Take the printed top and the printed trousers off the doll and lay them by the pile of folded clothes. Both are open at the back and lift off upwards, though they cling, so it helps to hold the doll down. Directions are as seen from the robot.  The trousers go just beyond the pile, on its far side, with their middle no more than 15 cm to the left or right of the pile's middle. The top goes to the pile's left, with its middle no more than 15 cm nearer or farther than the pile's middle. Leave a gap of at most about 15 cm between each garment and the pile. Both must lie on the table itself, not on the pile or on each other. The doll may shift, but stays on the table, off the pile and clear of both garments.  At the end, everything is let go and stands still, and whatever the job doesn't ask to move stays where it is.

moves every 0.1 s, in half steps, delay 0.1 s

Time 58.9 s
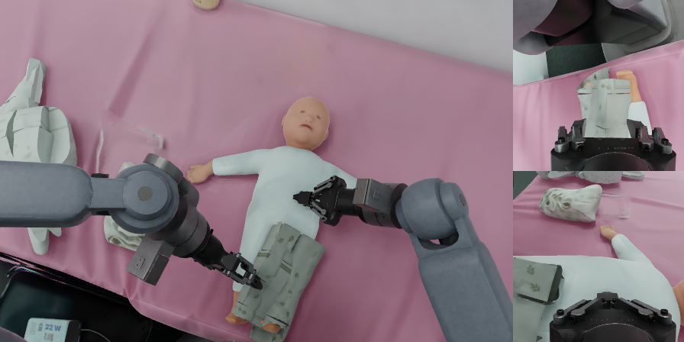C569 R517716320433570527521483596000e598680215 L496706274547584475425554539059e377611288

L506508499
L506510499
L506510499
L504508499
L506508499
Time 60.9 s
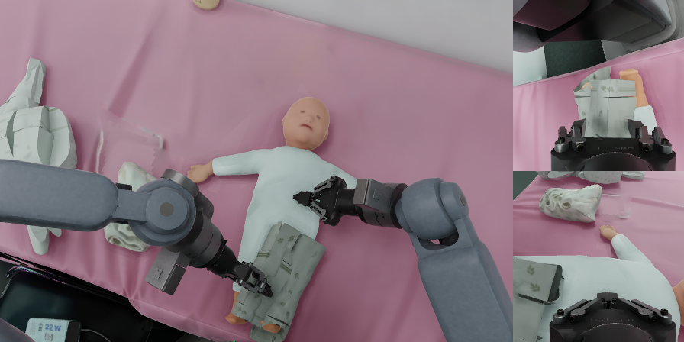C569 R517716320433570527521483596000e598680215 L501715272547584475425554539059e383614295

L506508499
L506510499
L506510499e514494512
L506508499e514492512
L504508501
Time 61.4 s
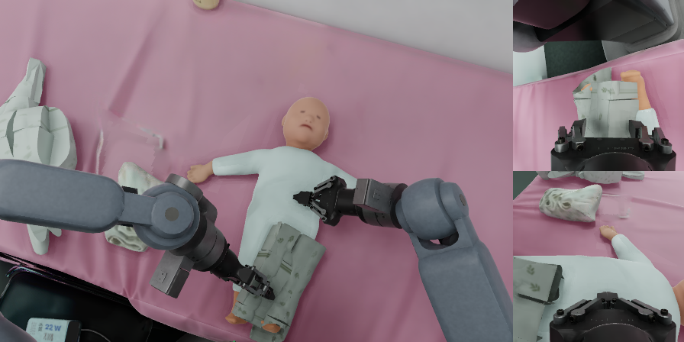C569 R517716320433570527521483596000e598680215 L502717271548584474425554539059e385615296

L506508501
L506510499
L506508499
L506510499
L506512501
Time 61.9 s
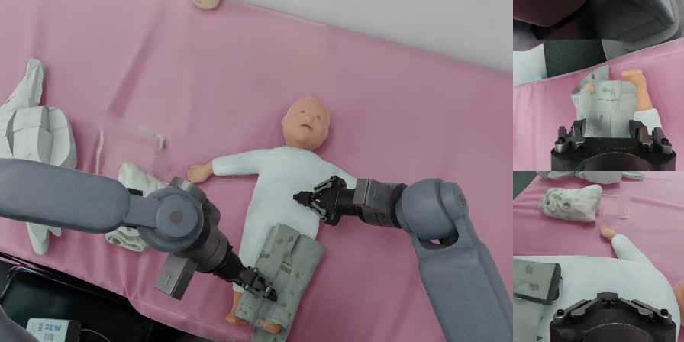C569 R517716320433570527521483596000e598680215 L503719270548584475426554539059e387615298

L504512501e516492512
L502510502e516490512
L500500500500500500500
L500500500
hold
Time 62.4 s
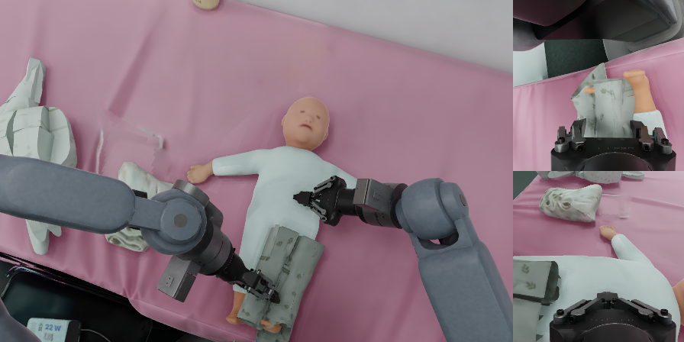C569 R517716320433570527521483596000e598680215 L505720270548584474426555539060e389614300

hold
hold
L500502500500500500460
L500502500500500500460
L497504505502500502460
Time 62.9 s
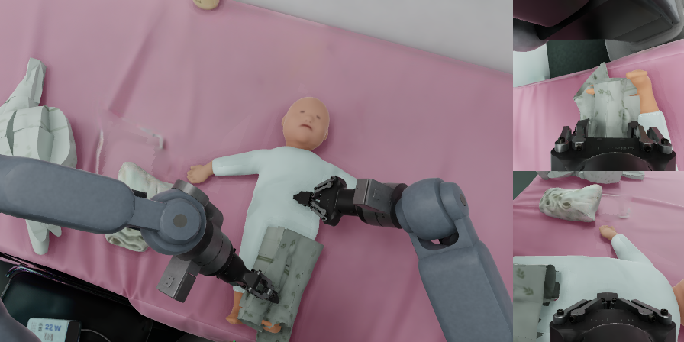C569 R517716320433570527521483596000e598680215 L505719269549583474427556539042e389614300

L493508507503500504467
L493508507503500504470
L493508507501500504471
L493508505501500504471
L493508507
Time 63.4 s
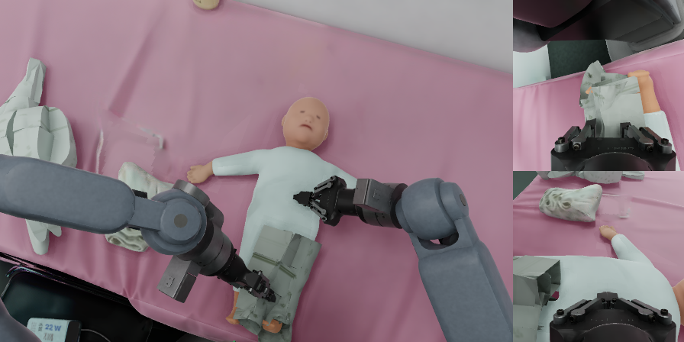C569 R517716320433570527521483596000e598680215 L506719269549583473427556539030e389614300

L493508507
L493510507
L493510507
L493508507
L493508507
L493510507
L493510507
L493510507
L493498505
L495486505
L499476504
L503470504
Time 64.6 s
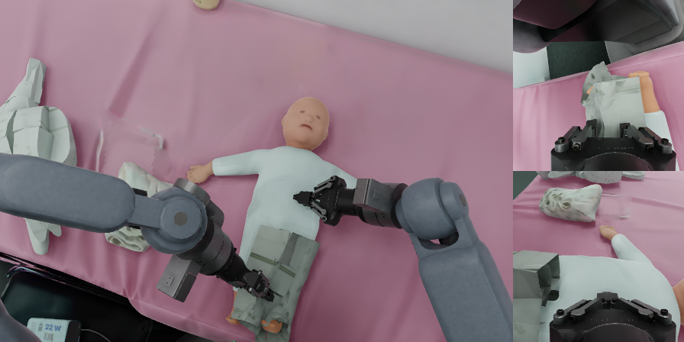C569 R517716320433570527521483596000e598680215 L505717269548584473426555539028e389613300

L505468503
L506466501
L508462501
L508458501
L508456501
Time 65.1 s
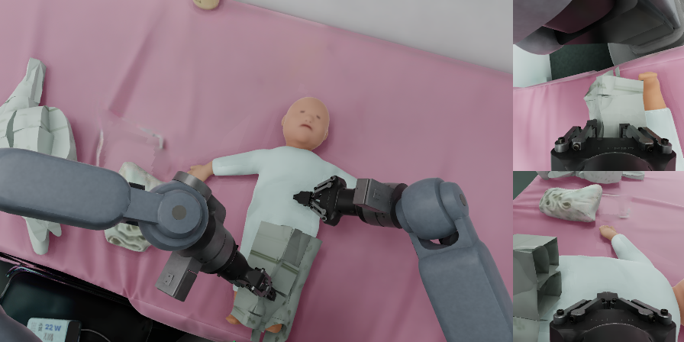C569 R517716320433570527521483596000e598680215 L506709268548584473426554539027e389609299

L510454498
L510458498
L508462499
L506478499
L504492501
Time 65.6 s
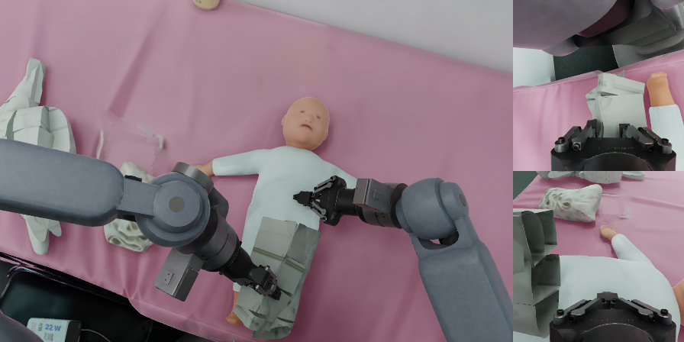C569 R517716320433570527521483596000e598680215 L508699268548584474426554539027e388604299

hold
hold
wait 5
L495480509502494502490
L491460518503490504490
L488438526505486503490
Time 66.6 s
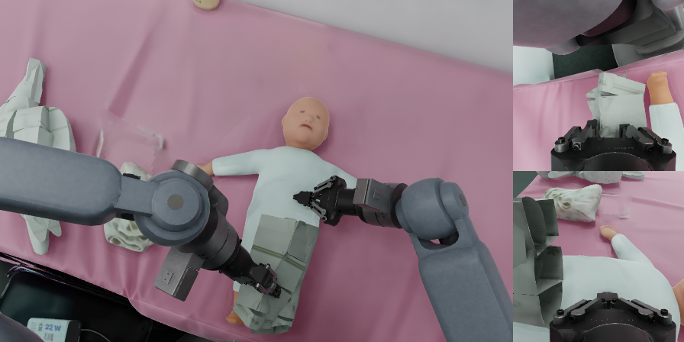C569 R517716320433570527521483596000e598680215 L507696269547585475424553537027e388602298

L487426532505482505490
L487422534505482505490
L485424535505482505490
L489438530505486505490
L492452524505490503490
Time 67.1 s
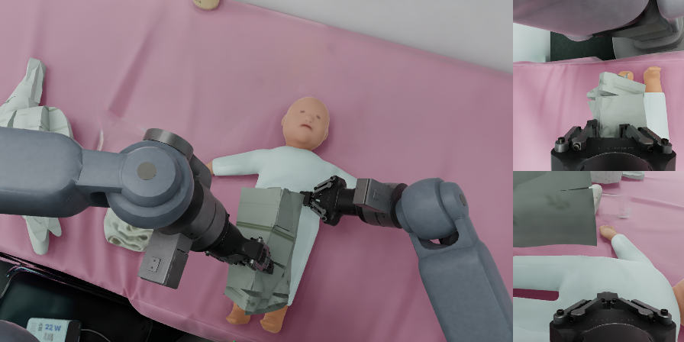C569 R517716320433570527521483596000e598680215 L503678276545588484416548526027e382593291

L496476515504494501490
L499492508
hold
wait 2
R506482501 L491500518500492500490
R512466500 L481498533500486498490
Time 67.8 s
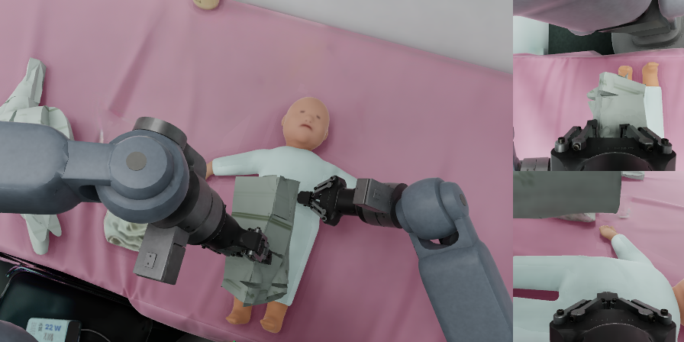C569 R517716320433570527521483596000e599679215 L502674279545589488415546524027e380591288

R522446496 L462498565502472498490
R526434496 L449498587501464496490
R543440489502502502514e539466488 L442496603501458496490
R554450483502504502509e544460471 L437498610501454496490
R569460477502508502521 L435498614501454496490
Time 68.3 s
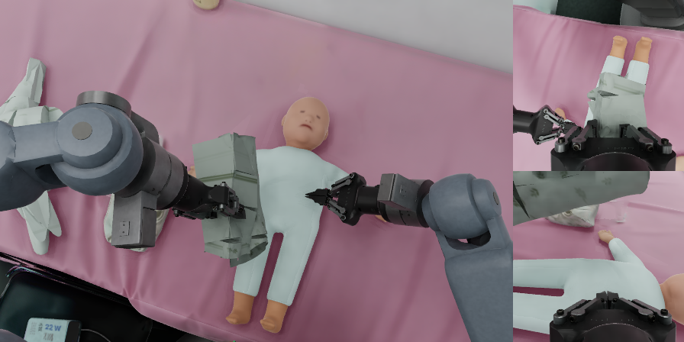C569 R525705317434570527522484596005e605674213 L492673298549587503413549500027e369598276

R572466470501512504516 L435500612501454496490
R578472469501512504524 L438504617503452495490
R576474467500510502517 L440510615501452496490
R578474469500510502523e534444434 L444518615501452494490
R576474467501510504516e532440434 L446524618501452494490
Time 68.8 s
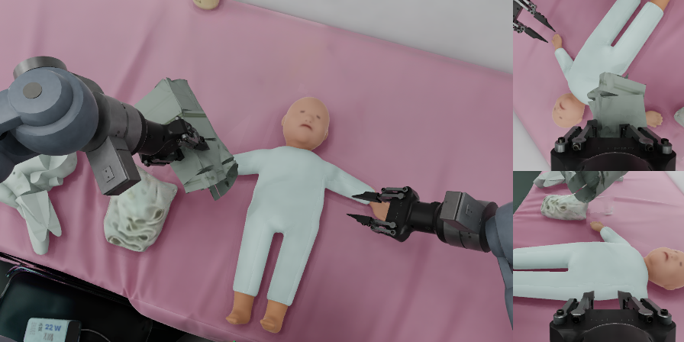C569 R545698309435569533532485594037e613665197 L477673328546585526422553465026e364603267

R576478469500510502521 L450534616501452496490
R572480470500510502515 L453538619501452496490
R555484477500508502515 L458544614501454496490
R538488484500504502508 L460548616501454496490
R515490492500502502505 L464554613499454496490
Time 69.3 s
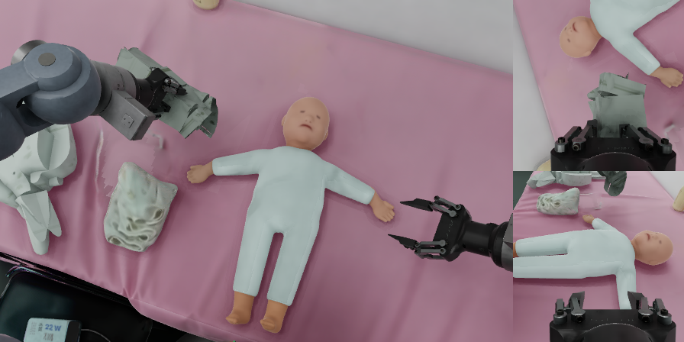C569 R563694302437568538540487591064e617654184 L466681359535582546447557437026e367603274

R504492499e509480494 L462558616502454498490
R496492501e512478498 L463560609502452498490
R496496499 L464562603501450496490
R494496499 L469572556500468498490
R494494499 L469582511496484501490
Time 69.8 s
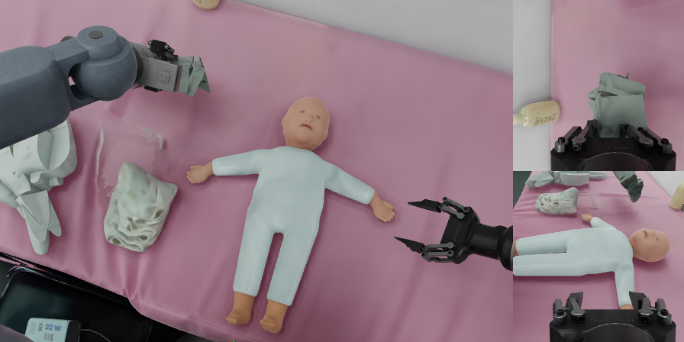C569 R565694302437568538541487590066e619651182 L459696386516580557479560422026e378605288

R496496501 L477582471492494501490e503512504
R498496500 L484572452492500503490e498504498
L489556447492502503490
Re506486501 L490544451490500502490
Re508486501 L488538451488500502490
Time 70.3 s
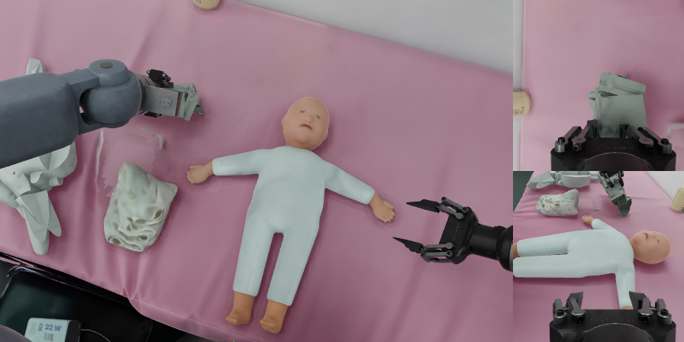C569 R564693302437567538541487590066e619651182 L454712378513584553482555418026e378608289

L488536449488500504490
L488532453488500504490
L490536451488500502490
L489532459490500502490
L491528469490500504490e503492504
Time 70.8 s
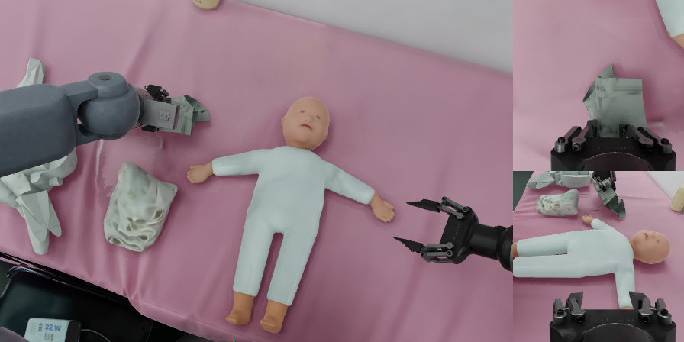C569 R564693302437567538540487590066e619649182 L452716371512587549481550416026e377609288

L492526475492500503490e505492505
L493524479494500503490
L492522477494500501490
L492522477492500501490
L493522479492498501490
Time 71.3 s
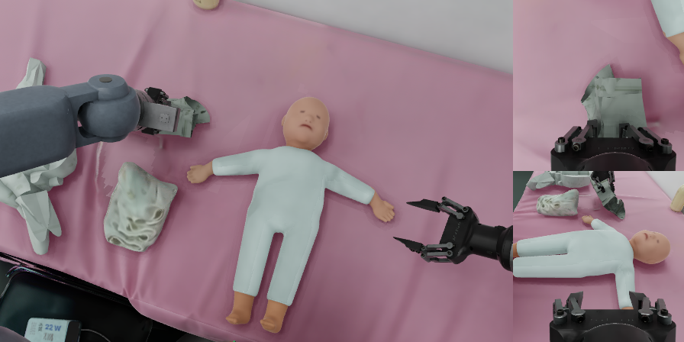C569 R564693302437567538540487590066e619649182 L452717370512587548481550415026e377608288

L493522479492498501490
L493522479494500503490
L493522479494500503490
L493522479494500501490
L493522481494500501490
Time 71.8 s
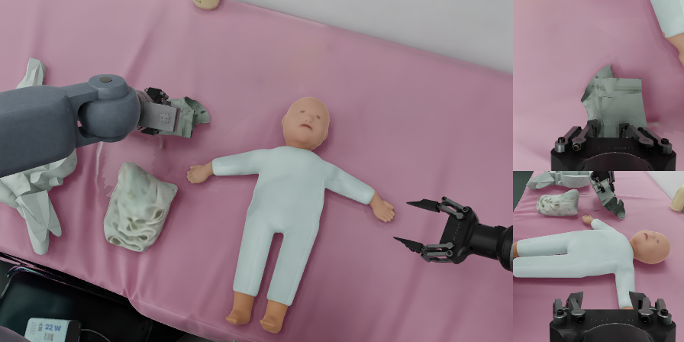C569 R564693302437567538540487590066e619649182 L452717370511587548481549415026e377608288

L493522481494500501490
L493522481494500503490
L493522481494500503490
L493522479494500501540
L493522479494500501540
L493520481494500501540
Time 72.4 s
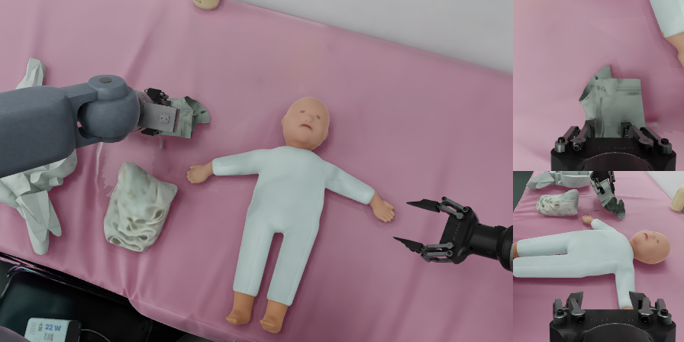C569 R564693302437567538540487590066e619649182 L452718369511588547481548415042e377608288

L499506496498500500536
L500502500498500500523
L500502500500500500513
hold
hold
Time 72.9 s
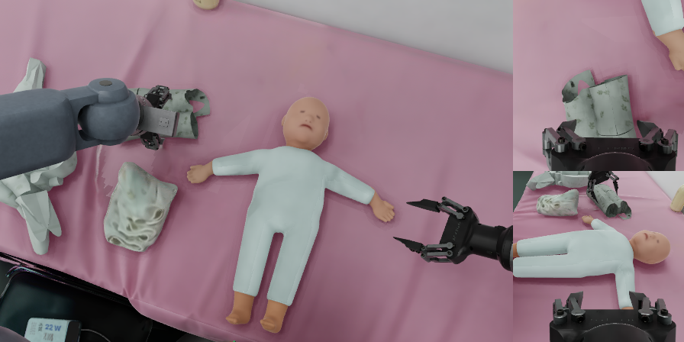C569 R564693302437567538540487590066e619649182 L452720367511588545481547414087e377608288

hold
hold
L497486494
L496470487
L496444478
